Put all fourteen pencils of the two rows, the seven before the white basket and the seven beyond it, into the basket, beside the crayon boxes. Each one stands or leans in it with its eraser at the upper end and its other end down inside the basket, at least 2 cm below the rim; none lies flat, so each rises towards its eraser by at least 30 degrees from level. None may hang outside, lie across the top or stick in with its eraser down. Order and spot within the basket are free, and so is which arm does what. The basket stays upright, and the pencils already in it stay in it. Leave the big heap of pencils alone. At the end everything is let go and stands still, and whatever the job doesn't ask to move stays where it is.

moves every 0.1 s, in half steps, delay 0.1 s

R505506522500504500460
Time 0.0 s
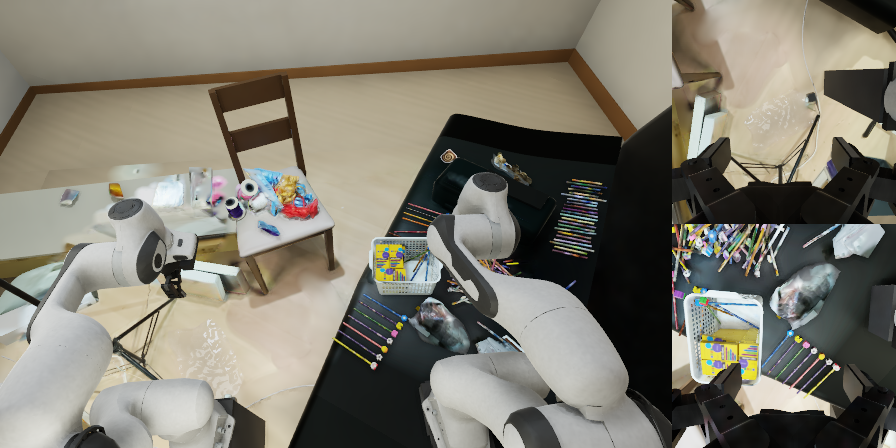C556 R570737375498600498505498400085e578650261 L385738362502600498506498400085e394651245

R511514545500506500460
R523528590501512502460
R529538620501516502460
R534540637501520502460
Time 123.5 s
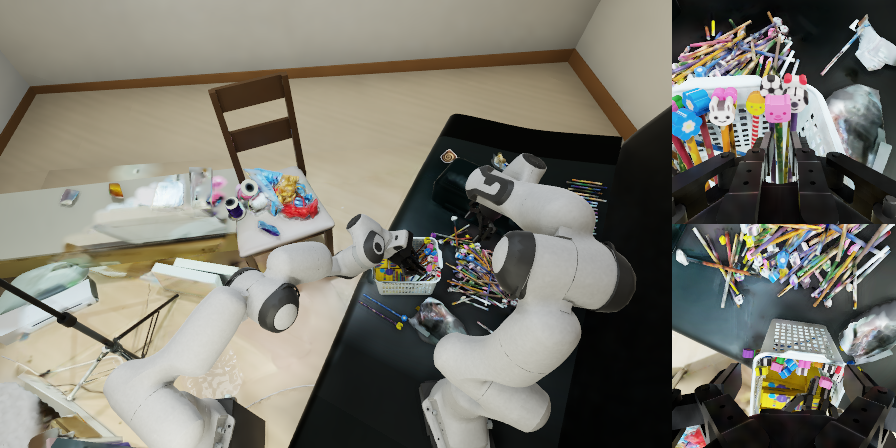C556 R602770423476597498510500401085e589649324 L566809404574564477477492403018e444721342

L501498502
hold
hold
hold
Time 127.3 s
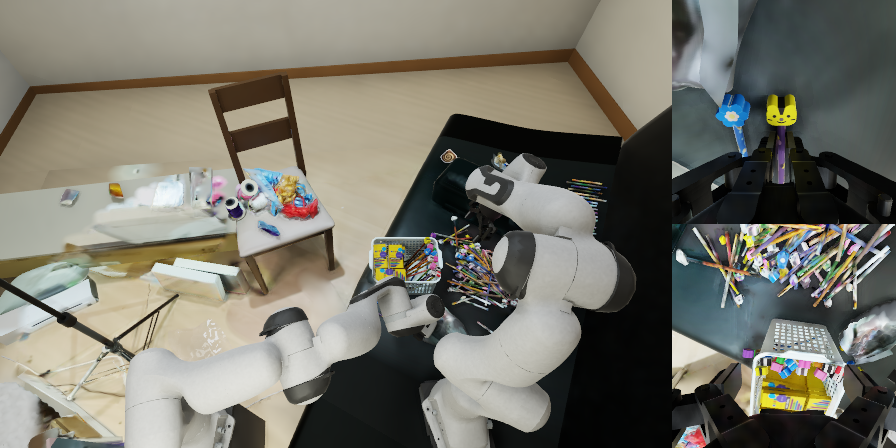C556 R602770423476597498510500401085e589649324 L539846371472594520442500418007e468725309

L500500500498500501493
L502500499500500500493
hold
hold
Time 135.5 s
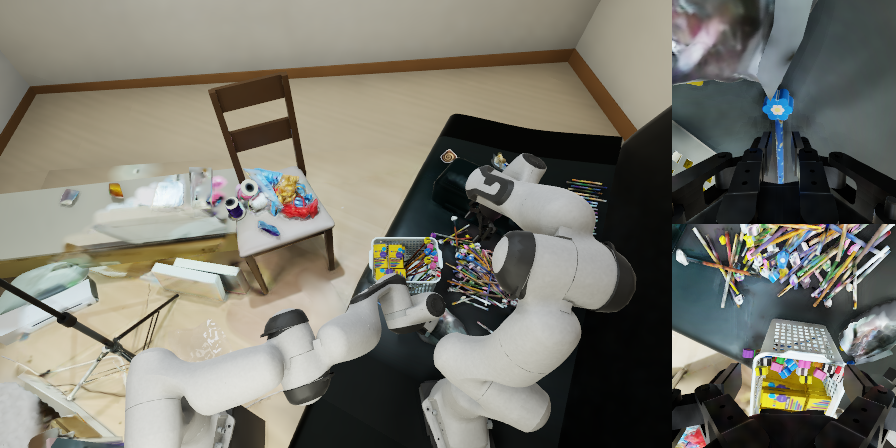C556 R602770423476597498510500401085e589649324 L544845379477593528442510419018e467728309

L504506498
L502506499500498500482
L501504502500498500482
L501502502500500500485
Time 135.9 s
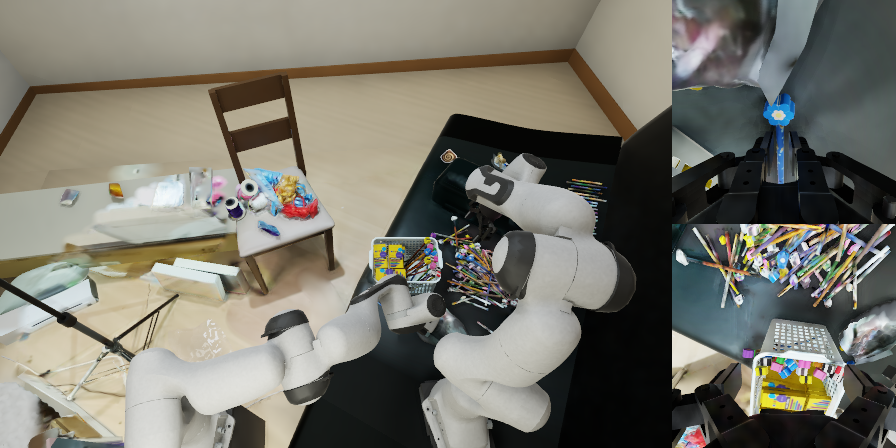C556 R602770423476597498510500401085e589649324 L544845378477593527443510419007e467730309

L500502500500500500493
L500502500500500500493
L502502499500500500493
L490482502
L480462504
L461416501498498494493
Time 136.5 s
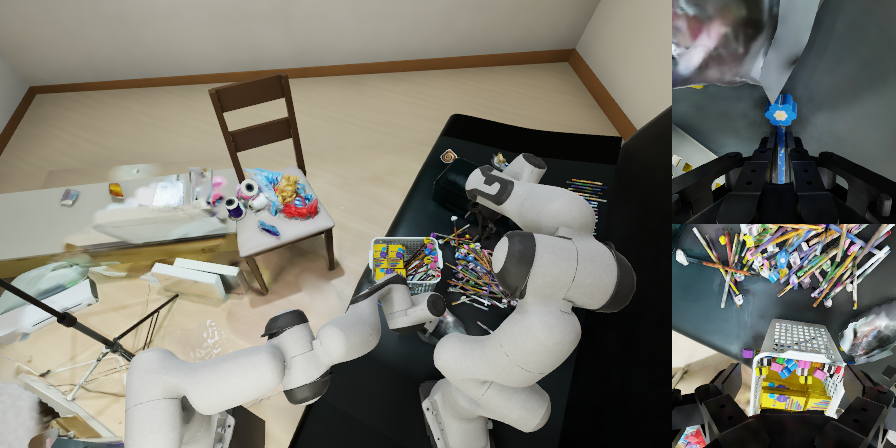C556 R602770423476597498510500401085e589649324 L543843379477593527443510418007e467723309

L453386496496498491493
L450368480491498484493
L458370468488496481493
L471370469484494472493
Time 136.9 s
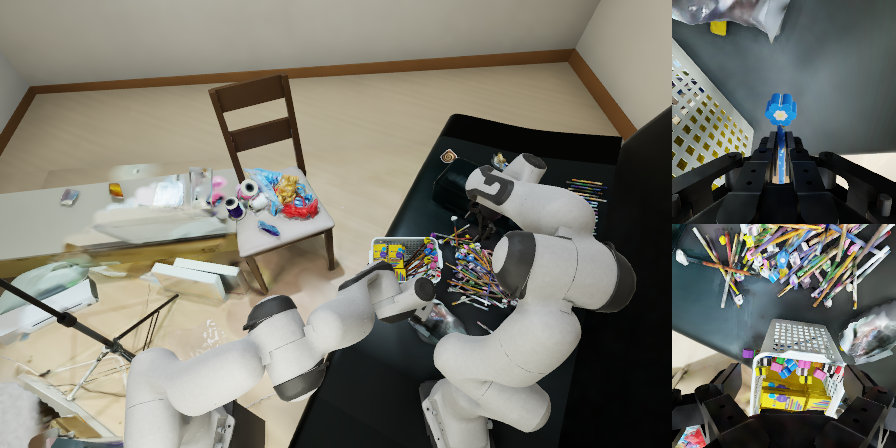C556 R602770423476597498510500401085e589649324 L535817377486597522446511416007e461695307

L476368480482492468493
L492368508477490460493
L504372524472490455493
L532388556470490450493
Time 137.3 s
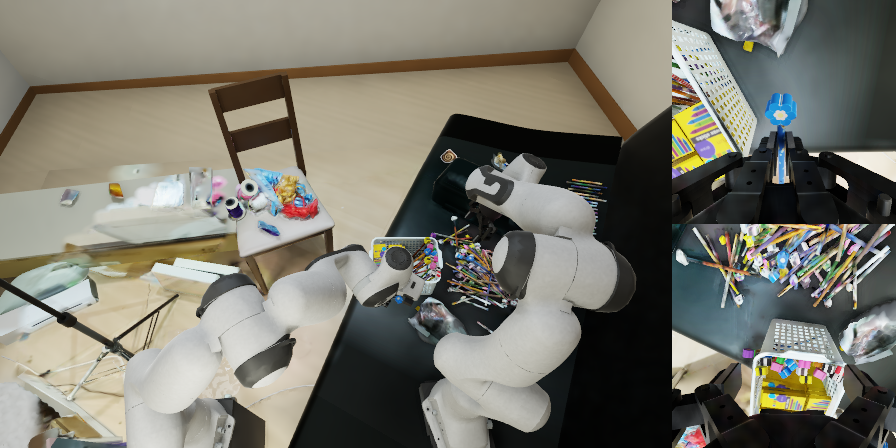C556 R602770423476597498510500401085e589649324 L535789378512599507457511411007e447673311

L543402571468488446493
L561426583469488448493
L565440586473490451493
L553464564481494465493
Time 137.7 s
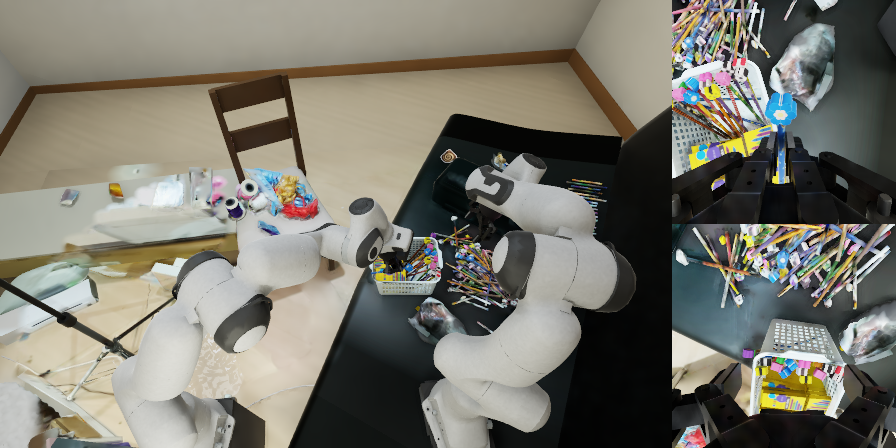C556 R602770423476597498510500401085e589649324 L544772395546588490469506405007e437672323

L540476542485496476493
L518488512493498490493
L509492501
L499500494
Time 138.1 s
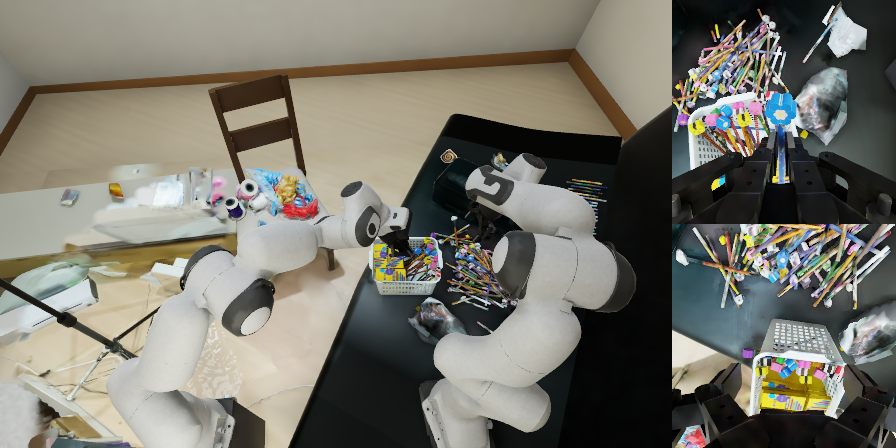C556 R602770423476597498510500401085e589649324 L549769400556582486472503404007e436677330

L498500496
hold
hold
hold
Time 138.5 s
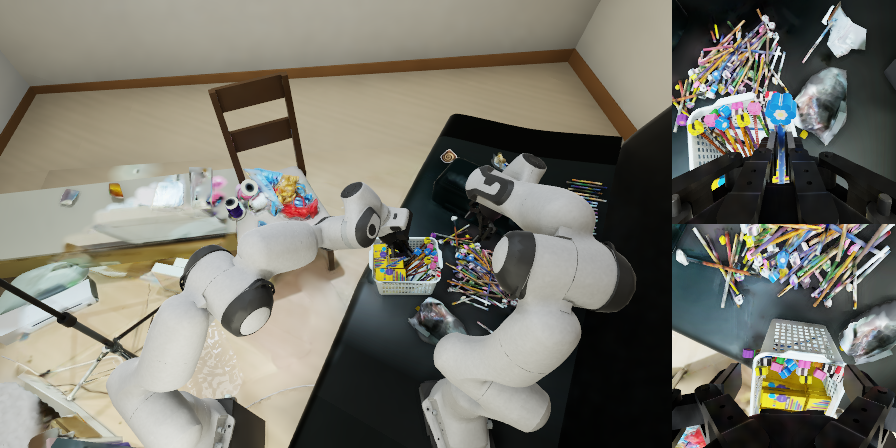C556 R602770423476597498510500401085e589649324 L549769400556582486472503404007e436677329

hold
hold
hold
L521496508495500493493
L542496517493498488493
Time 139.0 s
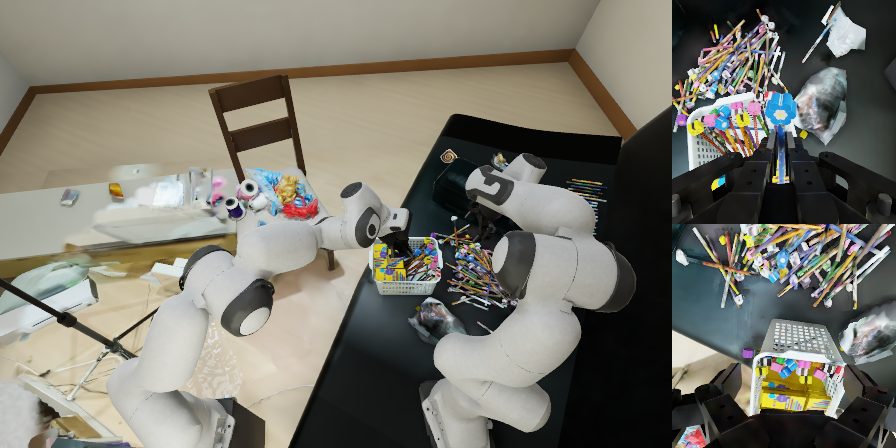C556 R602770423476597498510500401085e589649324 L549768400557581486472503404007e437680331

L584506538485494476493
L608516550482492468493
L583570541486494473493
L538616527492498486493
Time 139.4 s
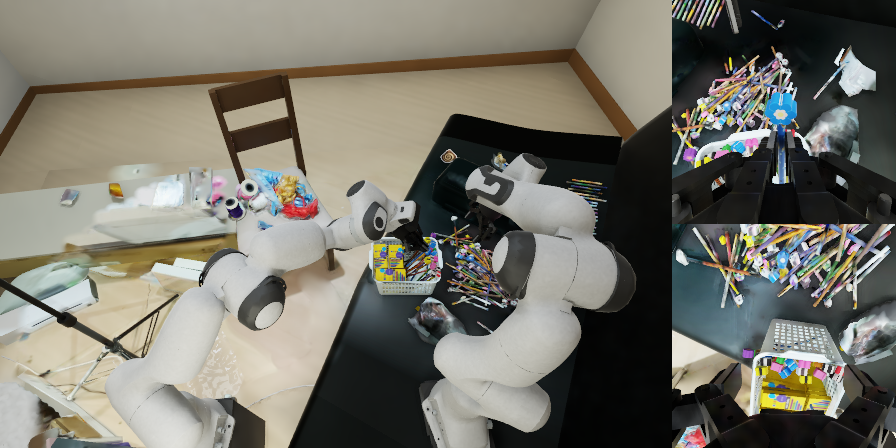C556 R602770423476597498510500401085e589649324 L566773408571567481477498403007e441696337

L501640508
L495628509
L493600505
L496582502
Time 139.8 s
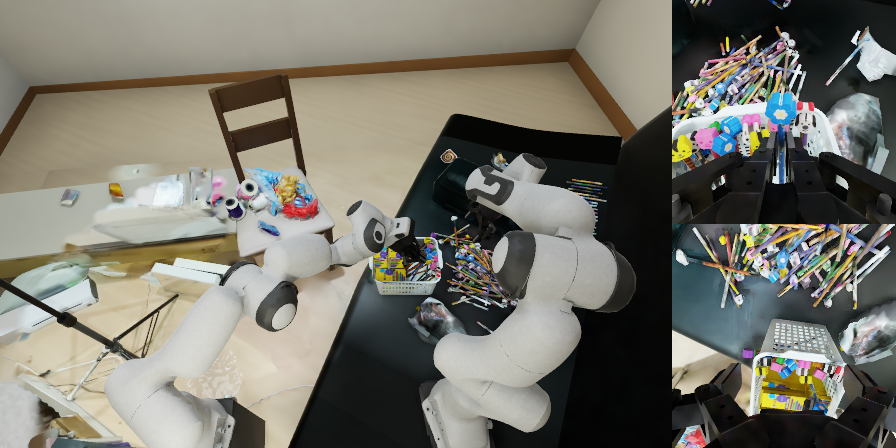C556 R602770423476597498510500401085e589649324 L565801409572566480477496403007e444715342

L499548503
L500528504
L501512502502500499514
L502510499502500499511
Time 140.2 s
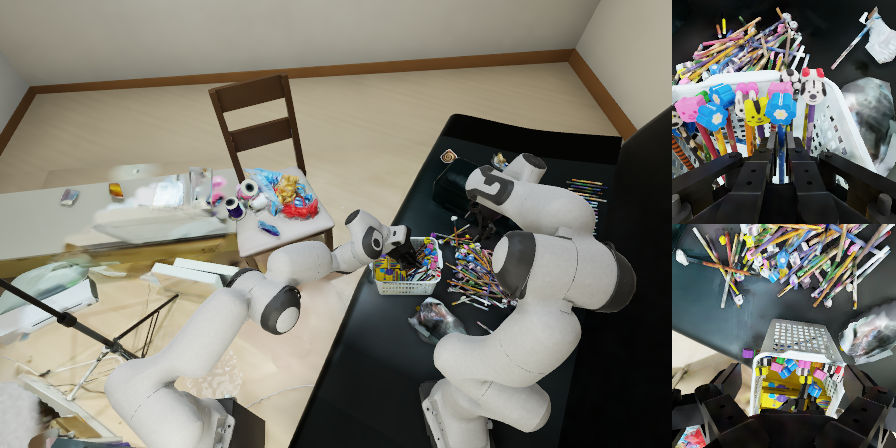C556 R602770423476597498510500401085e589649324 L564808409573566481477497403007e445722342

L502508499500500500511
L500506500
hold
hold
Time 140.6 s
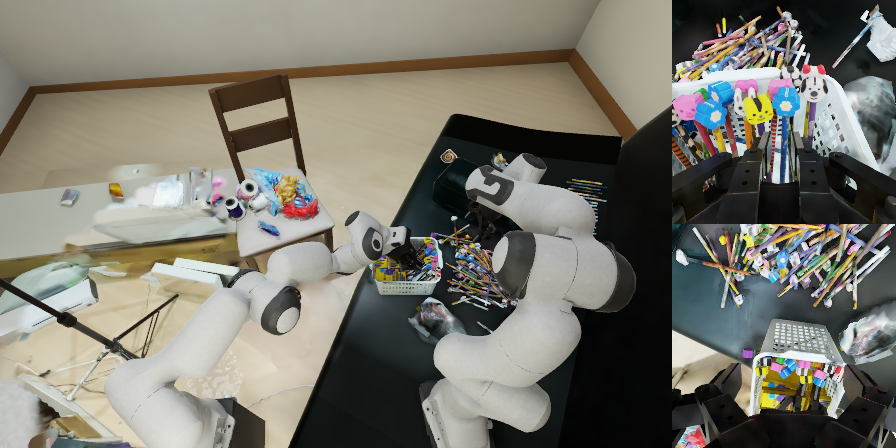C556 R602770423476597498510500401085e589649324 L564809409573566481477497403018e445723342

hold
hold
L488490503
L475478506
L470438506502500504500
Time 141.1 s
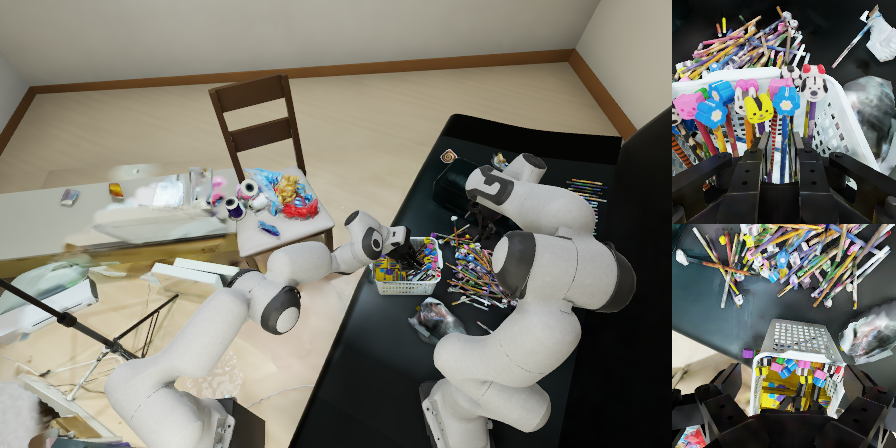C556 R602770423476597498510500401085e589649324 L562808410573566481477497403018e444718342

L475408502502500506500
L470394495508498523540
L455404491511498541540
L447432492512496549540
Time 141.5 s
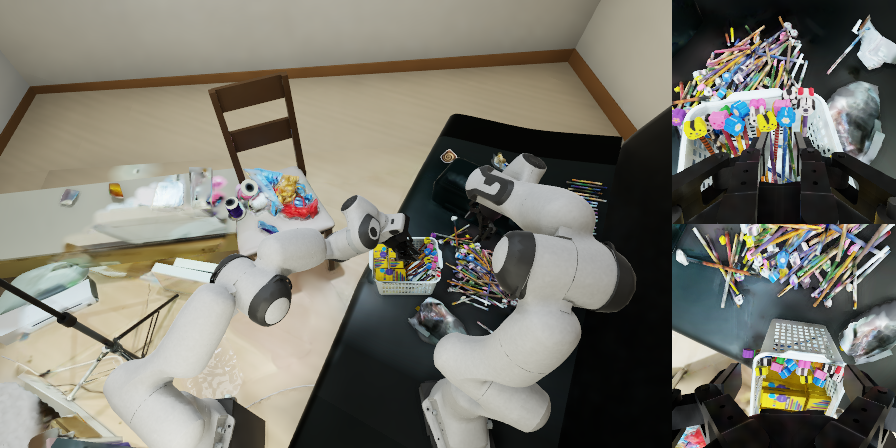C556 R602770423476597498510500401085e589649324 L555788411563576485478498402030e442701340

L451452492511496547540
L460484497509498535540
L471492499506498524539
L487494501504500509531
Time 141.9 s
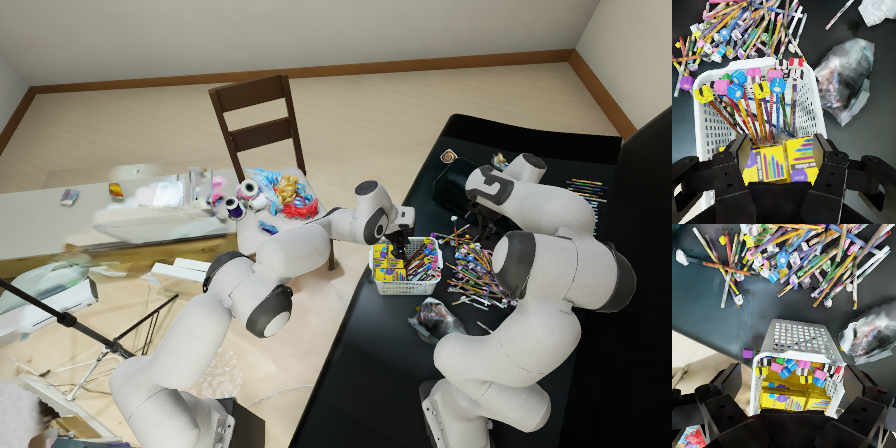C556 R602770423476597498510500401085e589649324 L548780410542590491480499402062e444690333

L494498501502500504523
L499502498500500500515
L498502501500500500507
hold
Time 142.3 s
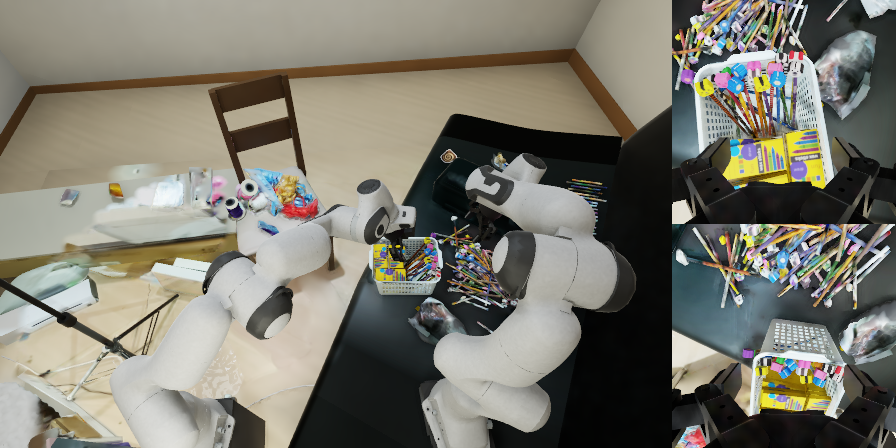C556 R602770423476597498510500401085e589649324 L547780410540591491480500402085e444690332

hold
hold
hold
hold
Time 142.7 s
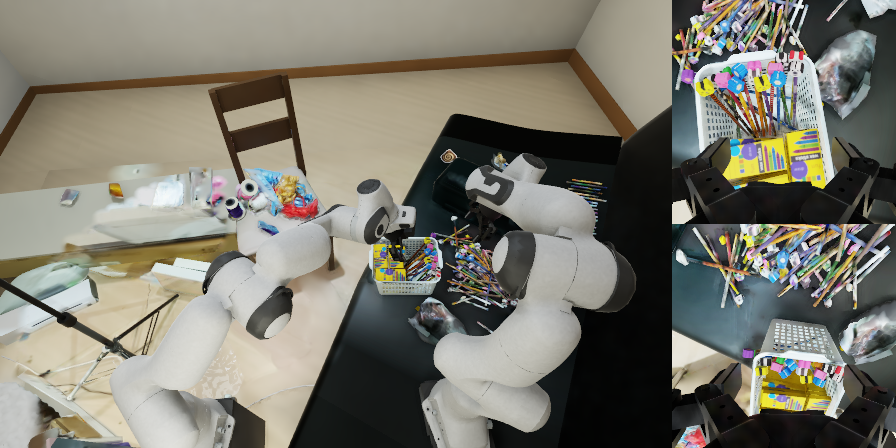C556 R602770423476597498510500401085e589649324 L547780410540591491480500402085e444690332

hold
hold
hold
hold
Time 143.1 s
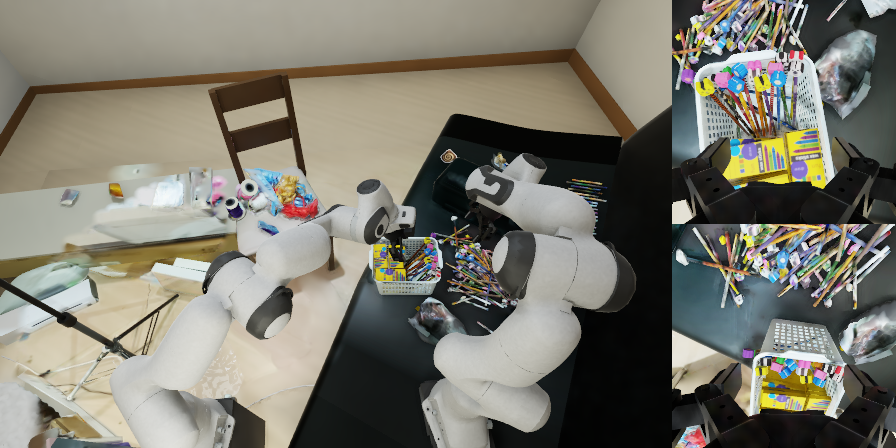C556 R602770423476597498510500401085e589649324 L547780410540591492480500402085e444690332

hold
hold
hold
hold
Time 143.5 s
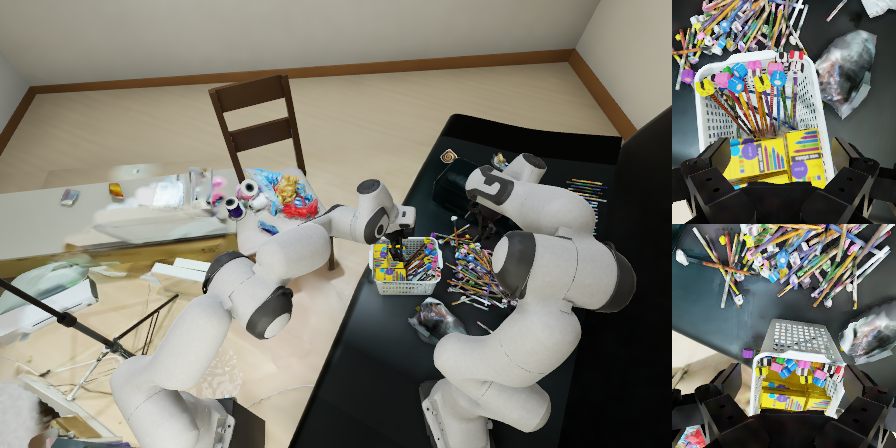C556 R602770423476597498510500401085e589649324 L547780410540591492480500402085e444690332

done
